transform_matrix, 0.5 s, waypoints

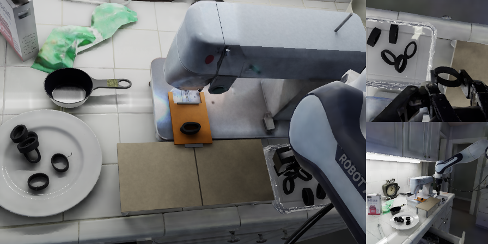R 638 -178 125, -3 1 -100, -17 98 1, 36. Camera 457 198 709, 41 -27 -87, -12 -96 25
matrix: -0.985 -0.173 -0.028 0.638 -0.173 0.985 0.006 -0.178 0.027 0.011 -1.000 0.125; gripper: 0.036

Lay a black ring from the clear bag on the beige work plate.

matrix: -0.984 -0.179 -0.003 0.654 -0.179 0.984 -0.001 -0.088 0.003 0.000 -1.000 0.100; gripper: 0.000
